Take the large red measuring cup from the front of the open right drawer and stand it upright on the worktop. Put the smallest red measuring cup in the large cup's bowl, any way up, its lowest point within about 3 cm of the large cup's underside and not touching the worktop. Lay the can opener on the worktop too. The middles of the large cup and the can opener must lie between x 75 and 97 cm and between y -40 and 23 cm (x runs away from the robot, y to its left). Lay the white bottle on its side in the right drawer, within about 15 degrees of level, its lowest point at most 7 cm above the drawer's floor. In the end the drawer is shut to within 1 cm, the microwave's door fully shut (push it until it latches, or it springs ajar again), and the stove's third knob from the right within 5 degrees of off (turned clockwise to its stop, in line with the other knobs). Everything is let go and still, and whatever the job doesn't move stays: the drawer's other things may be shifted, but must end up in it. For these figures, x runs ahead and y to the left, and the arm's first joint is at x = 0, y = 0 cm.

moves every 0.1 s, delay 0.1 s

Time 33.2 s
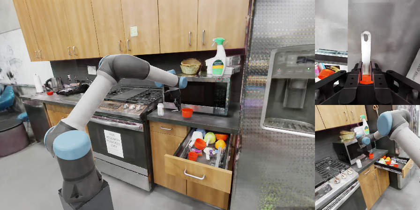C518 R538603531522597491535500594014

R500505500
R499505499
R499505499
R499505499
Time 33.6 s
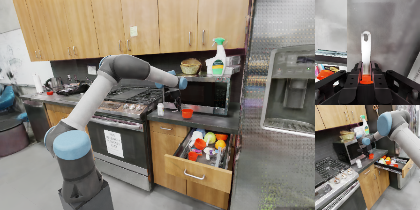C518 R538604531522597491535500594014

R500504500
R500504500
R500503500
R500503500
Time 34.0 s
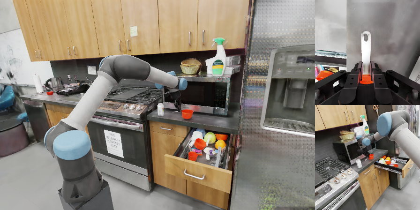C518 R538605531522597491535500594014

R500503500
R500504499
R499504499
R499504499
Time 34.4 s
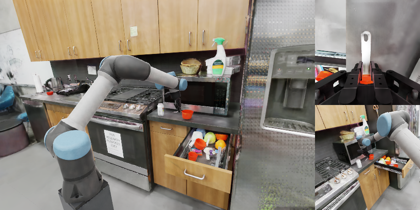C518 R538606531522597491535500594014

R500504500
R500504500
R500503500
hold
